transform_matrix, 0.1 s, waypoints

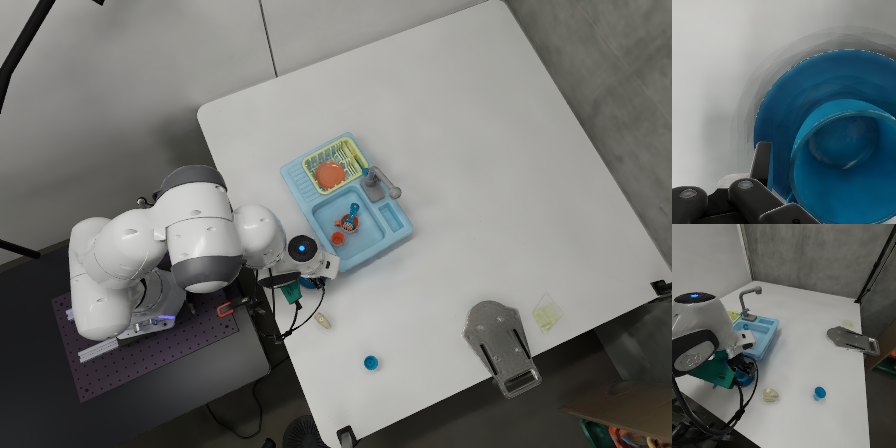R 414 -89 38, 1 0 -100, -10 99 0, 77. Camera 380 -343 1449, 11 25 -96, 91 -42 0
matrix: -0.995 -0.104 0.007 0.414 -0.104 0.995 -0.001 -0.089 -0.007 -0.001 -1.000 0.038; gripper: 0.077

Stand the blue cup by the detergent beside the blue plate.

matrix: -0.995 -0.101 -0.001 0.414 -0.101 0.995 0.001 -0.089 0.001 0.001 -1.000 0.068; gripper: 0.076
